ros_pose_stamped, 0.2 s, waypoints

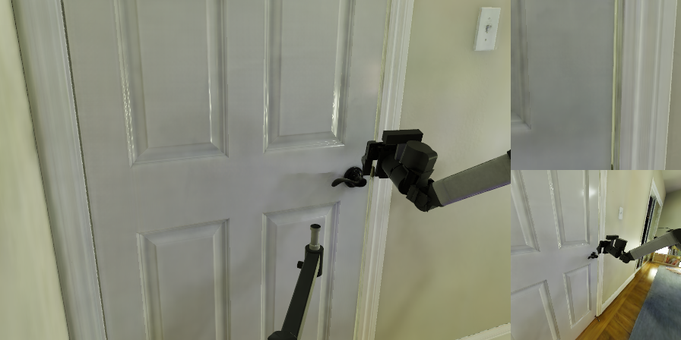R 681 45 205, 93 -30 22, -31 -95 1, 74. Camera -190 833 560, 86 -40 -32, -43 -90 0
pose: {position: {x: 0.6807, y: 0.0445, z: 0.2049}, orientation: {x: 0.617, y: -0.092, z: 0.772, w: 0.127}}
gripper: {position: 0.0740}

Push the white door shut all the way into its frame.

pose: {position: {x: 0.6363, y: 0.0533, z: 0.2107}, orientation: {x: 0.619, y: -0.094, z: 0.769, w: 0.129}}
